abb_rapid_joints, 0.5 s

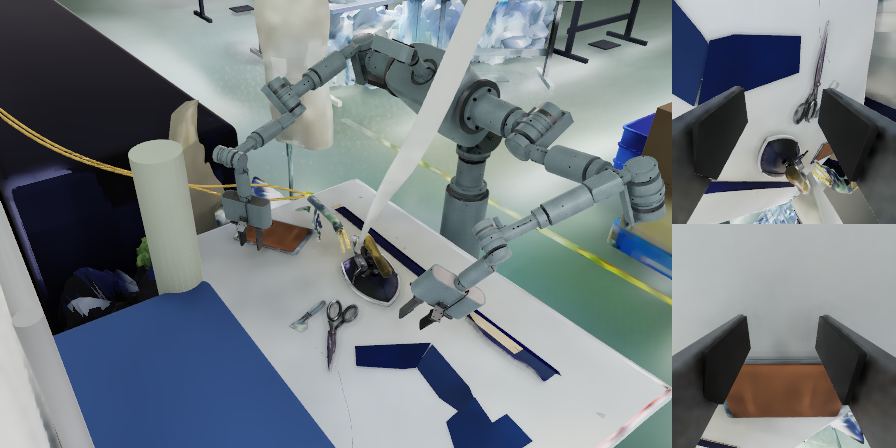R joints 29 100 42 -20 41 92 -8, 640 -112 71, -5 -4 -100, 54 -84 1, 53. L joints -105 12 83 -110 -124 38 -53, 497 504 154, 31 -49 -81, 67 -49 55, 56. Camera 1268 1301 1185, -46 -68 -56, -83 56 0
T_ROB_R: MoveAbsJ [28.6,100.2,42.5,-20.4,41.0,92.0,-8.0], vmax, fine, tool0;
T_ROB_R: g_MoveTo 53.3;
T_ROB_L: MoveAbsJ [-105.4,12.0,83.0,-110.1,-123.8,38.1,-52.8], vmax, fine, tool0;
T_ROB_L: g_MoveTo 55.9;

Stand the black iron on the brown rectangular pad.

T_ROB_R: g_MoveTo 52.9;
T_ROB_L: MoveAbsJ [-101.6,16.5,81.6,-109.2,-128.1,34.8,-53.3], vmax, fine, tool0;
T_ROB_L: g_MoveTo 55.2;
